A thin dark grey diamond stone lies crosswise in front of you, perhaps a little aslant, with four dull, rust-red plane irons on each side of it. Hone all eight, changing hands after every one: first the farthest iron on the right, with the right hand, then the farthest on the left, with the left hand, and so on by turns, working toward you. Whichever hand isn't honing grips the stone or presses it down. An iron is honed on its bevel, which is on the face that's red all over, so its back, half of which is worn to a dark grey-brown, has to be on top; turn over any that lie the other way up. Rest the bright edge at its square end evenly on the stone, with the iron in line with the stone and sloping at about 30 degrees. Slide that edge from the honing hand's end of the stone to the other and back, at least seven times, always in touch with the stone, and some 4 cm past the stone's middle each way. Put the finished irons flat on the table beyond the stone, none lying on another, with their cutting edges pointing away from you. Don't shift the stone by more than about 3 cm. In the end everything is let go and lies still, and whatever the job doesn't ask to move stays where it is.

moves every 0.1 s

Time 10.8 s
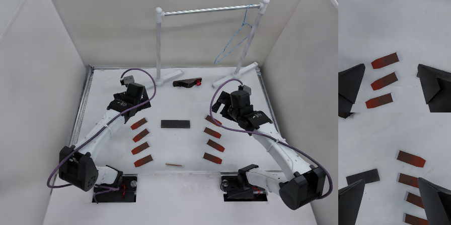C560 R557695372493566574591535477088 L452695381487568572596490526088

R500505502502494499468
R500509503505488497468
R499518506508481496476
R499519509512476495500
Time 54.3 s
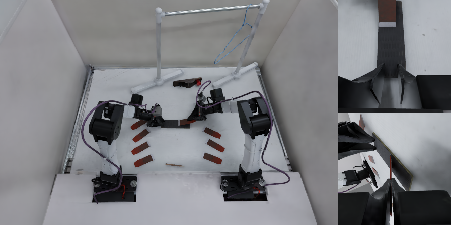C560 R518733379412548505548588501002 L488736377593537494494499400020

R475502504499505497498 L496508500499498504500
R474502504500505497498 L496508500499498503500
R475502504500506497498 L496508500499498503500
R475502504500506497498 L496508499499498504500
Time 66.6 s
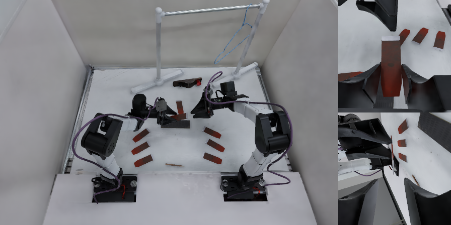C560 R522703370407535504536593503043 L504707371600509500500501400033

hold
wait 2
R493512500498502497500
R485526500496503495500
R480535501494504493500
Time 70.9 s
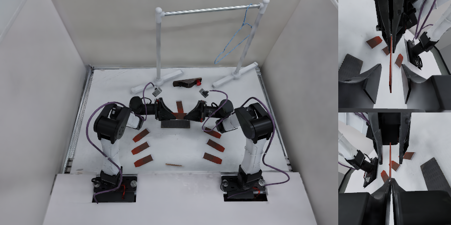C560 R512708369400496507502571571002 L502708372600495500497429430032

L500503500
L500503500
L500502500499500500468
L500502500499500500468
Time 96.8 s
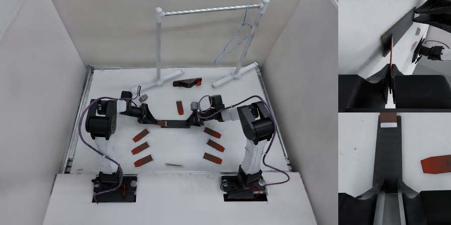C560 R519738376408538500499496600020 L477734376588547504547412502002

R505511495496502496500 L523503510503500504498
R505511495496502496500 L526503509503500503498
R505511495496502496500 L527503508502500503498
R505511495496502496500 L527503508502500502498
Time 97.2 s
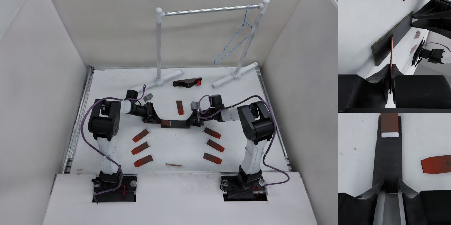C560 R519738376408538500499496600020 L483734377588548504548412501002

R505511495496502496500 L527503508502499502498
R505511495496502496500 L527503508502499502498
R505511495496502496500 L527503508502499502498
R505511495496502496500 L527503507502498502498
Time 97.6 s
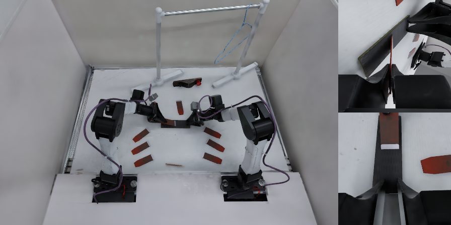C560 R519738376408538500499496600020 L490734377587550504550413501002

R505511495496502496500 L527503507502498502498
R505511495496502496500 L528502507502497502498
R505511495496502496500 L528502506502497502498
R505511495496502496500 L527502506502497502498
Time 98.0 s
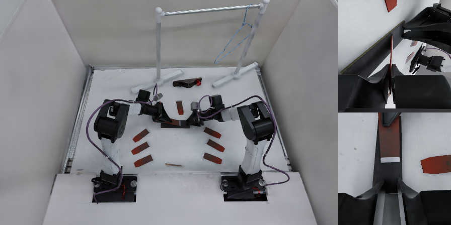C560 R519738376408538500499496600020 L497734377586551505551414501002

R505511495496502496500 L526502505502497502498
R504511495496502496500 L505504503501499501498
R505511495496502496500 L484506500500502500498
R505511495496502496500 L473507499499503499498
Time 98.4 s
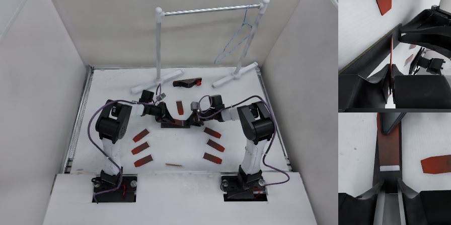C560 R519738376408538500499496600020 L499733377586552505552414500002

R505511495496502496500 L462507497499504498498
R505511495496502496500 L455506497499503498498
R505511495496502496500 L454506497500503498498
R505511495496502496500 L453506495501502498498
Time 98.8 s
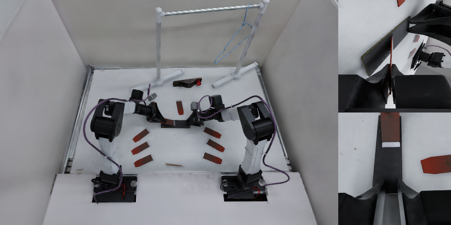C560 R519738376408538500499496600020 L487734378587549505549413501002

R505511495496502496500 L453505495501501498498
R505511495496502496500 L463505494
R505511495496502496500 L484505498501501500498
R505511495496502496500 L505505502502501501498
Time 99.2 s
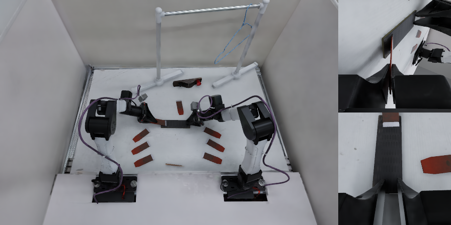C560 R519738376408538500499496600020 L476734377588548506548412502002

R505511495496502496500 L517504504502502502498
R505511495496502496500 L524504505502502502498
R504511495496502496500 L528504505502502502498
R504511495496502496500 L527504506
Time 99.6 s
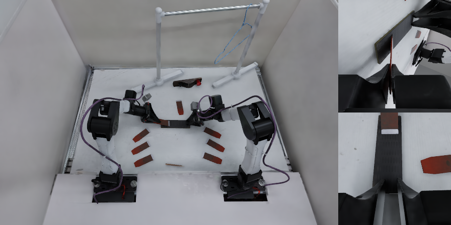C560 R519738376408538500499496600020 L482734377587548504548413501002

R505511495496502496500 L527504507
R505511495496502496500 L527503507
R505511495496502496500 L527503507
R505511495496502496500 L527503506501499502498
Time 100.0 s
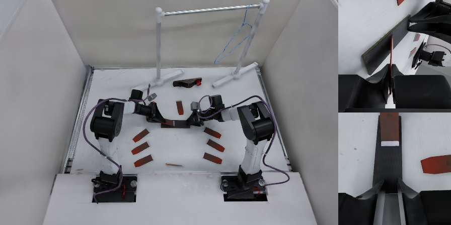C560 R519738376408538500499496600020 L489734377587550504550413500002

R505511495496502496500 L527503506
R505511495496502496500 L527503506501498502498
R505511495496502496500 L528502506501497502498
R505511495496502496500 L528502506501497502498
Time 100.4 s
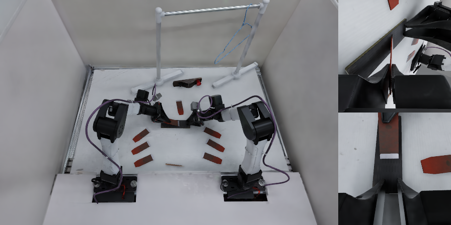C560 R519738376408538500499496600020 L495734377586551504551414501002

R505511495496502496500 L527502506501497501498
R505511495496502496500 L526502506501496501498
R505511495496502496500 L505504504501499500498
R505511495496502496500 L484506501500502499498
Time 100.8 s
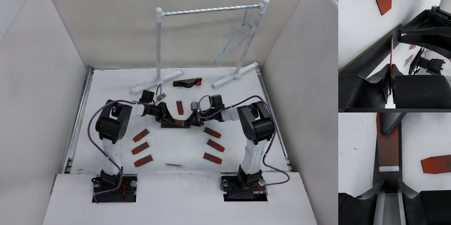C560 R519738376408538500498496600020 L501733377585552505552415501002

R505511495496502496500 L473506499499503499498
R505511495496502496500 L462507498499504498498
R505511495496502496500 L456506497499503497498
R505511495496502496500 L455506497500503497498
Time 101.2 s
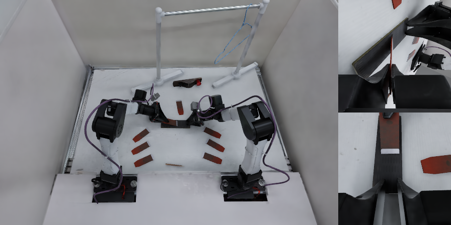C560 R519738376408538500498496600020 L490734378586550505550414501002

R505511495496502496500 L453506496501502497498
R505511495496502496500 L453505494501502497498
R505511495496502496500 L464505493
R505498495496502496500 L478500495498496501498
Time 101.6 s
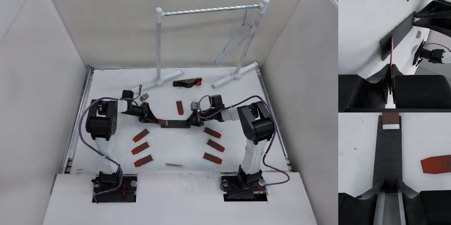C560 R519738376408538500498496600020 L477734378587548506548412502002

R505484495496502496500 L493495497496491503498
R504485495496502496500 L501489503494484506498
R504485495496502496500 L505483512492479508498
R501485498 L510481523492476508498
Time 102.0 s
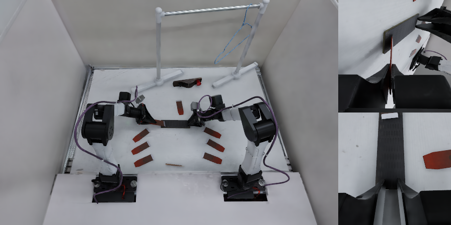C560 R520738375409542501500499600020 L475732376582555514554417513002

R500485500 L514480528492474508498
R500485501 L515483530491473508498
R499485501 L514486530490471508498
R502480500500503501536 L514487532491471508498
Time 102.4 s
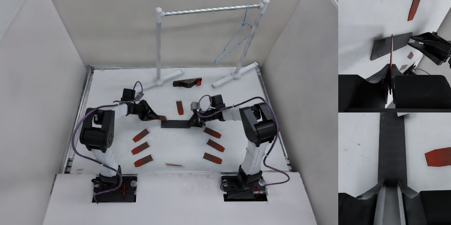C560 R521738374411545500501502600024 L479728380571565526557425533002

R503475501501506502536 L514485535492470507498
R511472499503510503527 L514482539494470507498
R518472495504512503500 L514478543495470507498
R525476495505514504500 L514477543495470508498
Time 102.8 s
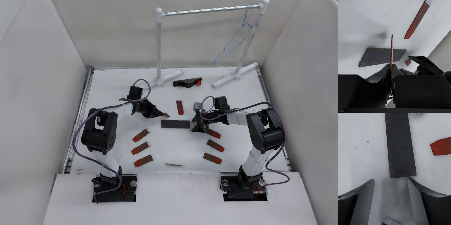C560 R526734369412548506510506599055 L482727386556575535554435554002

R528478499507515504500 L514479541495469508498
R528483500508515504500 L514484539493469508498
R527485499508514503500 L513490536492469508498
R527487500509513503500 L512496536491469509498
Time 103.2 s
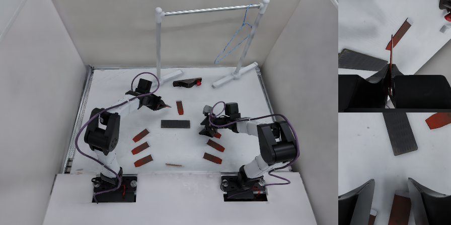C560 R537733364415549520527507596055 L487720395540581543544442568002

R527488500509513503500 L511503534489469509498
R528492500509513503500 L510506532489469510498
R526494500509512503500 L509507530490470509498
R517492504509509503500 L505507524492476508498
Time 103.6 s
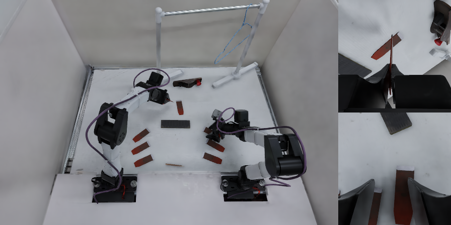C560 R546734359420550532541507591055 L492719402522588543531452582002

R513493507510506503500 L504508520493478507498
R510493508510504503500 L502509517494481506498
R510495508510504503500 L504509517495483506498
R508494508510503502500 L505509515496485505498
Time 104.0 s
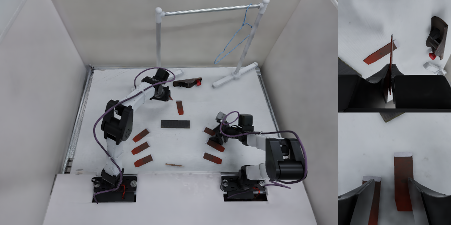C560 R551737357422551537547508588055 L493720405510591540520459589002

R506491509511501502500 L505509514497487504498
R504491511511500502500 L504509512497488504498
R503493512511499502500 L503510511498488504498
R501496511511498502500 L503511511498488505498
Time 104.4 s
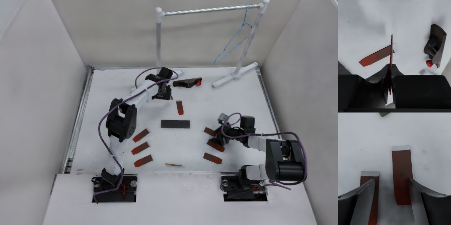C560 R553738357424551540550507586055 L493721407504593537513463592002

R500497511511497502500 L504512509498488505498
R499496511511497503500 L503510509499490504498
R498494511510496502500 L502508508500493503498
R498494509509497502500 L501506507500495502498
